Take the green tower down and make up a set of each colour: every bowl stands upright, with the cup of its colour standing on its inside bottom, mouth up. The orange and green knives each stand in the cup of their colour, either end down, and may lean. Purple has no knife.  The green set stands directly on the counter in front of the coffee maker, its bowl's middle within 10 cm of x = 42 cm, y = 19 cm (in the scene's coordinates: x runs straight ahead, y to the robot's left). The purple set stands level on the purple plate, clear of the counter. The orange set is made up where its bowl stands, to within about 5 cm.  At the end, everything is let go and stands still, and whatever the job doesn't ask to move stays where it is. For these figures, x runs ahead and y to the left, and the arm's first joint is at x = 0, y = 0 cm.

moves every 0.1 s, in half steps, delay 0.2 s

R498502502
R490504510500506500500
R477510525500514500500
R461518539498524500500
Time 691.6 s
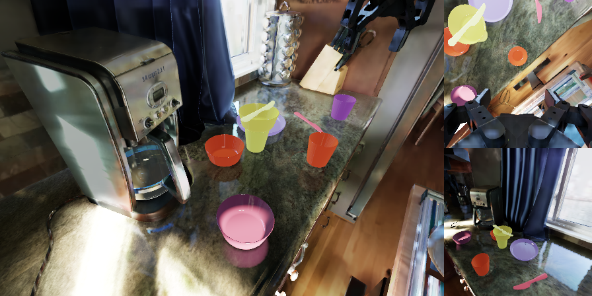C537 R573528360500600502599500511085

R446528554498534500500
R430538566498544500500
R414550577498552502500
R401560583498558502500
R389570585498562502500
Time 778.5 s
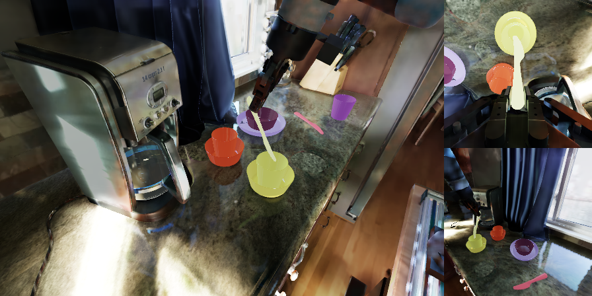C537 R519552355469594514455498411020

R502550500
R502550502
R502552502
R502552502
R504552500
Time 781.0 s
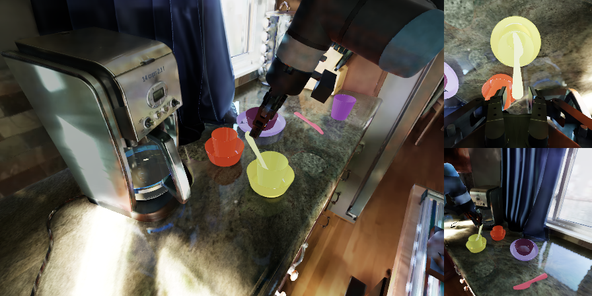C537 R521566354470594514455499411036

R498480502
R498488502
R498492502
R498496502
hold
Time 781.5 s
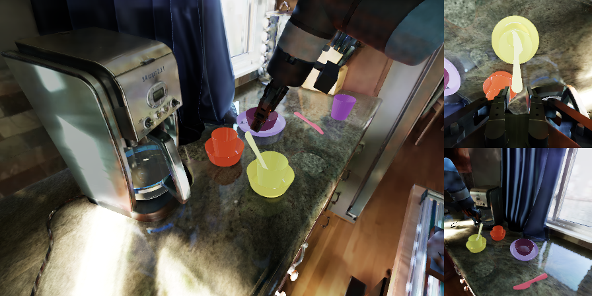C537 R521562354469594514455498411027

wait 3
R505508524498504496500
R519522587492518486500
R546546679483538475500
R593576777471560461500
R586568743475552467500
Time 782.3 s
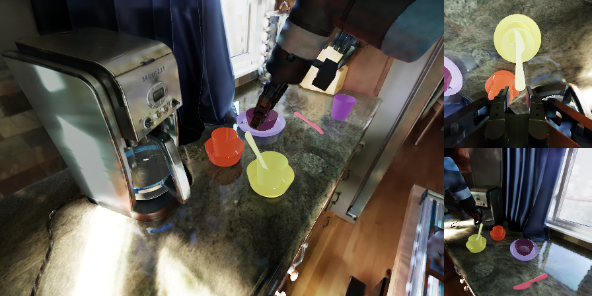C537 R521562358471595513453498412027

R572554686479540475500
R615572721473550471500
R676600769463562463500
R659590731467554469500
R629570674473542477500
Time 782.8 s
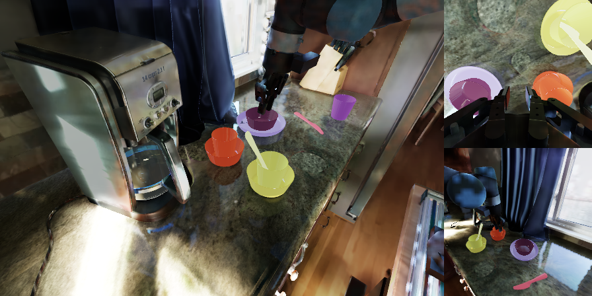C537 R533571392489599507432497427027

R672586685467548475500
R712602694461554473500
R685588660467546477500
R701594652465546479500
R668578613471536483500
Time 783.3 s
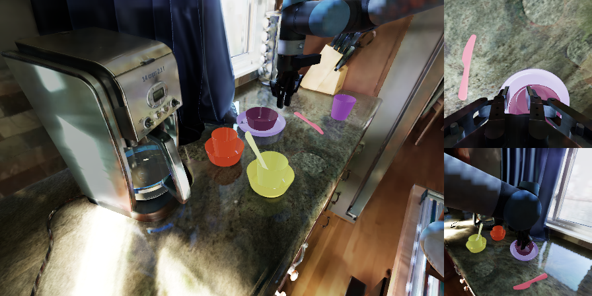C537 R557584424503600491415498448027

R622558576480526489500
R579538546486516492500
R543522523492508496500
R520514511496504498500
R510508504
